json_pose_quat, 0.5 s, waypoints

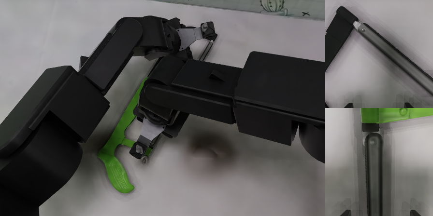R 420 -11 34, -1 1 -100, 49 87 1, 39. L 596 -69 38, 24 -46 -85, -96 -21 -16, 35. Camera 242 -21 781, 27 1 -96, 0 -100 -1
{"right": {"position": [0.420, -0.011, 0.034], "rotation": [0.005, -0.256, -0.967, -0.005], "gripper": 0.039}, "left": {"position": [0.596, -0.069, 0.038], "rotation": [0.103, 0.736, -0.620, 0.252], "gripper": 0.035}}

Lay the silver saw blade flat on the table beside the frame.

{"right": {"position": [0.414, -0.011, 0.022], "rotation": [0.011, -0.251, -0.968, -0.001], "gripper": 0.040}, "left": {"rotation": [0.107, 0.732, -0.624, 0.251], "gripper": 0.036}}
